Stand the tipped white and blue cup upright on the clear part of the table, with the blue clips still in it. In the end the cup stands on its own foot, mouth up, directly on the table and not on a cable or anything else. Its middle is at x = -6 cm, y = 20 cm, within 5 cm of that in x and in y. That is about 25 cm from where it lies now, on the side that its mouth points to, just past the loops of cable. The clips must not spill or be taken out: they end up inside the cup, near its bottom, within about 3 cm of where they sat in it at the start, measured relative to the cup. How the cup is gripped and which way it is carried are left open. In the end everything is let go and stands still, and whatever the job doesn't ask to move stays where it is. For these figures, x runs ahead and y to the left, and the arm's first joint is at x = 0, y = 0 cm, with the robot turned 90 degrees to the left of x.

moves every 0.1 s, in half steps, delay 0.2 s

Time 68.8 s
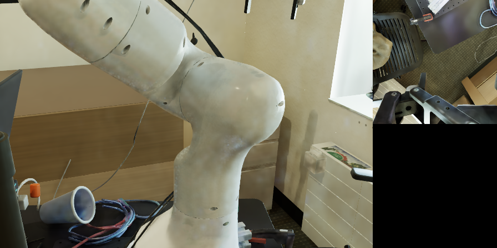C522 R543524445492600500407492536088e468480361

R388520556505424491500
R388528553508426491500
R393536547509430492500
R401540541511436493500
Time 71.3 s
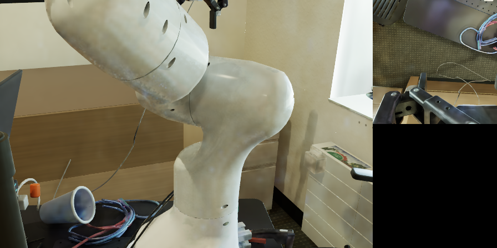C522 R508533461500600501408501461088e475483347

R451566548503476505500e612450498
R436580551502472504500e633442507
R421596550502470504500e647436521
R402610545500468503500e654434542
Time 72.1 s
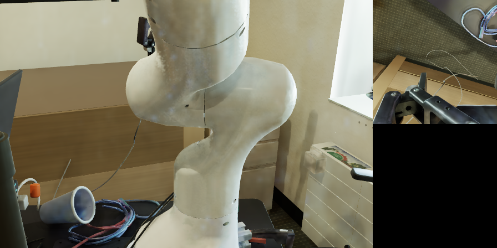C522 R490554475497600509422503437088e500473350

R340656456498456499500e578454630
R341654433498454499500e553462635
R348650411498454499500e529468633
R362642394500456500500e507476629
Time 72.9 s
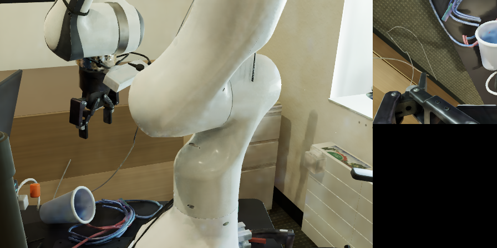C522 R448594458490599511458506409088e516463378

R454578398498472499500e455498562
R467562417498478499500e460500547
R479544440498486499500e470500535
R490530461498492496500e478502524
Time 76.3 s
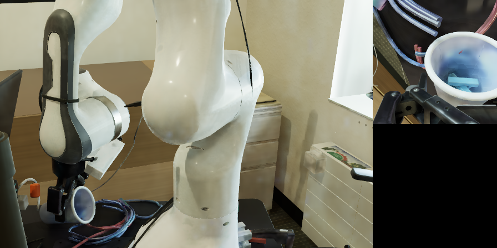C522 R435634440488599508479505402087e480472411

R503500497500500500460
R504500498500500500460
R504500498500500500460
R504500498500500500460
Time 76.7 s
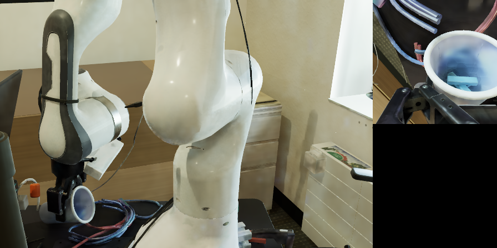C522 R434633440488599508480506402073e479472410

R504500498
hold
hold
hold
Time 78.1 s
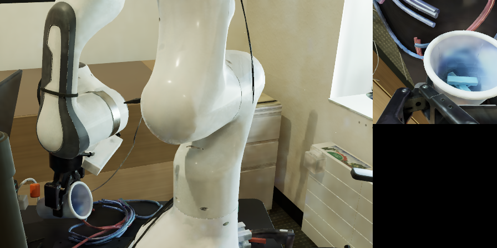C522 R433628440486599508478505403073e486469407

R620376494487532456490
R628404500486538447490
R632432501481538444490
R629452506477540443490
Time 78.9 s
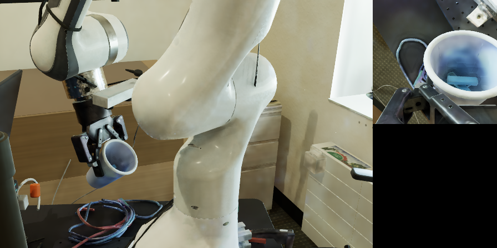C522 R465604436527595486451501413073e513462385

R611524515455526441490
R607538517452524441490
R593564518449518439490
R583584518447514439490
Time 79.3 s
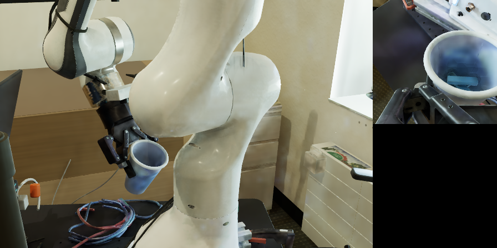C522 R484604435547580464439500421073e505463397

R555596521459508452490
R531600522471504466490
R512578523485502477490
R502552522493500487490
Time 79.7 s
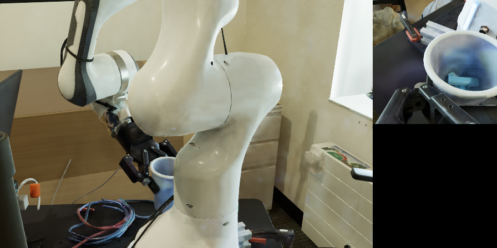C522 R496615434561557444434498425073e491472422

R498530524499500492490
R497518526
R498512524
R498512522
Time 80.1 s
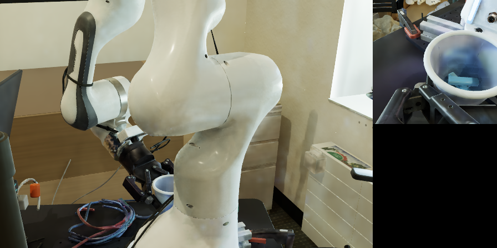C522 R497624434564549440433497426073e484481434

R499512520
R501514518
R501514518
R501514518
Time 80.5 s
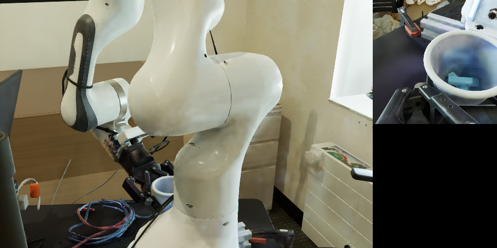C522 R497626435564549440433498426073e483483435

R501510518
R501510518
R501510518
R501510518
R501510518
R501510518
R501510518
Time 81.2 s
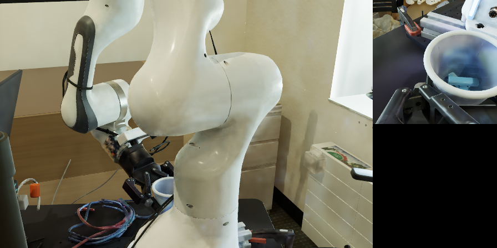C522 R497626435564549440433498426073e483483436

R501510518
R501510518503498500516
R501510518503498500516
R501510518503498500516
R500508516503500500509
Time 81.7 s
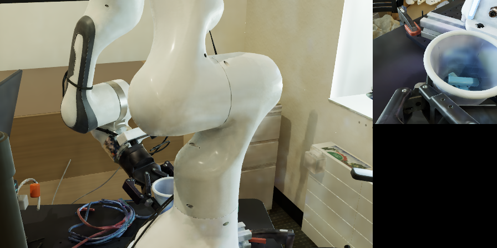C522 R497626435564549441433498426076e483483436

R500504510
R499502504
hold
hold
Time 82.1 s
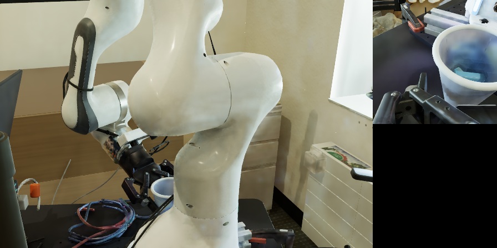C522 R497628437564549441433499426089e483484437

R500496497
R500496497
R500496497
R477474515
R456452536
R437418552
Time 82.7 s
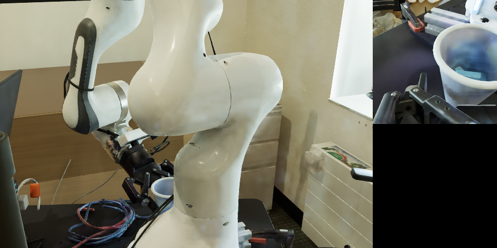C522 R497628437564549441433499426089e483484437

R425390561
R435364545
R446348529
R465382508495500503500
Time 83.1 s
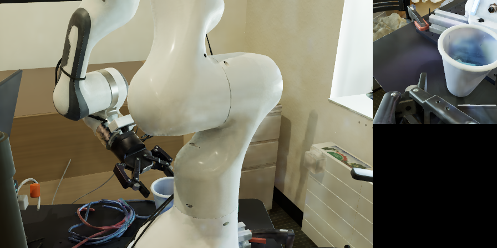C522 R490619446565550443433501425089e484482435

R478422492495500503500
R485460483492500504500
R490480477490500502500
R492488475490500502500
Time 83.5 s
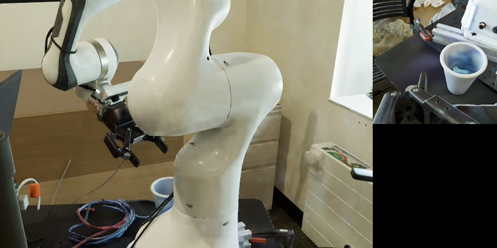C522 R486604451565551444433503426089e487477429

R492490478490500502500
R493490484493500502500
R495492491
R498494496
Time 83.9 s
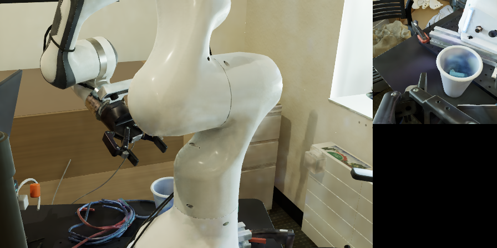C522 R485603449565550442433501426089e487476428

R502496501
R503496503
R503498503
hold
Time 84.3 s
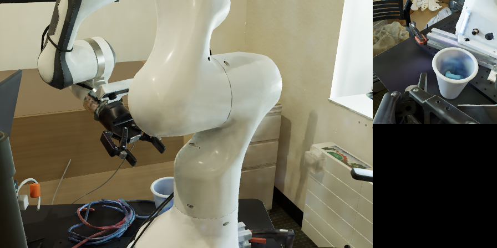C522 R485603448565549441433499426089e486476428

hold
hold
hold
hold
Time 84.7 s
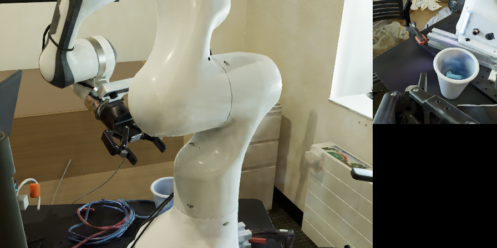C522 R485602448564549441433499426089e487476427

hold
hold
hold
hold
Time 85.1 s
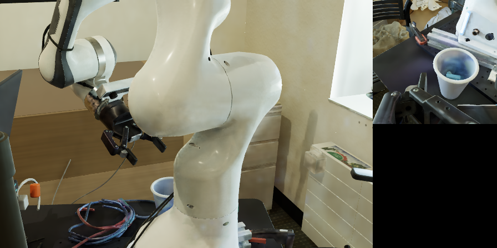C522 R485602448564549441433499426089e487476427

hold
hold
hold
hold
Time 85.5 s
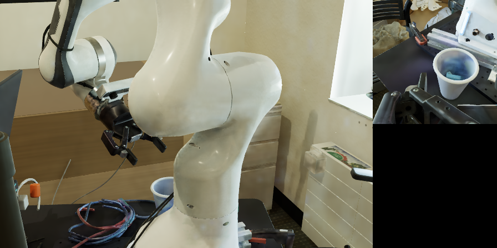C522 R485602448564549441433499426089e487476427

hold
hold
hold
hold
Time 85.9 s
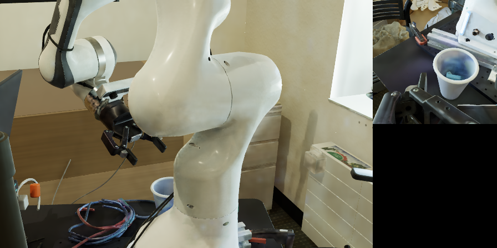C522 R485602448564549441433499426089e487476427

done
